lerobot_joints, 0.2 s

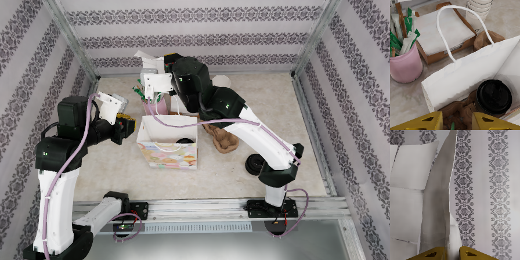R joints 62 108 139 -41 37 -78, 315 71 509, 90 41 -13, 16 -4 99, 8. L joints -11 55 90 -72 21 10, 205 205 377, 66 -48 -58, -54 -84 7, 19. Camera -161 0 948, 50 1 -87, -1 -100 -1
{"right_j1.pos": 62.1, "right_j2.pos": 107.6, "right_j3.pos": 139.0, "right_j4.pos": -41.0, "right_j5.pos": 37.0, "right_j6.pos": -78.1, "right_grip.pos": 9, "left_j1.pos": -10.8, "left_j2.pos": 55.3, "left_j3.pos": 89.7, "left_j4.pos": -71.9, "left_j5.pos": 21.4, "left_j6.pos": 10.2, "left_grip.pos": 21}

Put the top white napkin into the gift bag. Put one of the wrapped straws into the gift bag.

{"right_j1.pos": 68.4, "right_j2.pos": 106.4, "right_j3.pos": 138.0, "right_j4.pos": -42.5, "right_j5.pos": 45.5, "right_j6.pos": -74.9, "right_grip.pos": 4, "left_j1.pos": -9.7, "left_j2.pos": 56.2, "left_j3.pos": 95.6, "left_j4.pos": -81.4, "left_j5.pos": 21.9, "left_j6.pos": 0.0, "left_grip.pos": 22}
